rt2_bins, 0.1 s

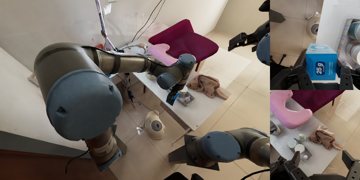R 369 -370 434, 49 0 -87, -1 -100 0, 87. L 302 -144 114, 1 0 -100, 84 -55 0, 55. Camera -118 2 763, 56 16 -82, 16 -98 -8

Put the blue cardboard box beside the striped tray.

0 128 128 128 128 128 128 2 121 113 122 128 128 117 94
